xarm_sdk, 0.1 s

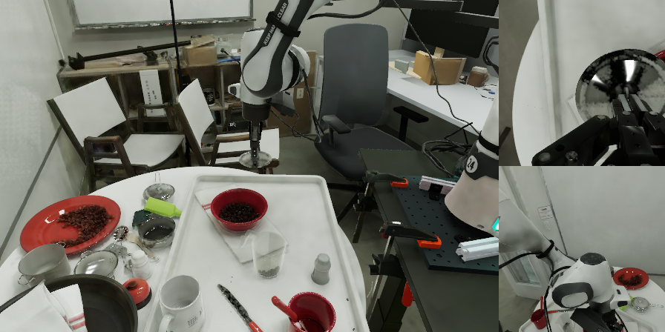R 503 -243 179, 2 1 -100, -5 100 1, 3. Camera 434 572 638, 9 -85 -52, -99 -10 0
arm.set_servo_cartesian([503.3, -242.9, 178.9, 179.2, 1.2, -177.2])
arm.set_gripper_position(26)

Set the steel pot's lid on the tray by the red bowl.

arm.set_servo_cartesian([484.2, -261.1, 174.0, 180.0, 2.7, -177.2])
arm.set_gripper_position(1)
